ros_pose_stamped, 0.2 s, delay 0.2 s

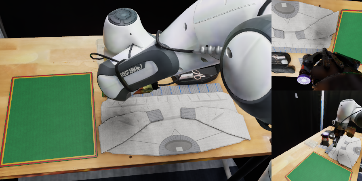R 517 187 100, 7 1 -100, -11 99 0, 0. Camera -8 214 856, 57 -10 -81, -6 -100 8
pose: {position: {x: 0.5169, y: 0.1865, z: 0.1001}, orientation: {x: -0.055, y: 0.998, z: 0.003, w: 0.036}}
gripper: {position: 0.0005}

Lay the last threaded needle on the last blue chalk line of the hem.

pose: {position: {x: 0.5595, y: 0.1992, z: 0.0486}, orientation: {x: -0.034, y: 0.999, z: -0.003, w: 0.039}}
gripper: {position: 0.0001}
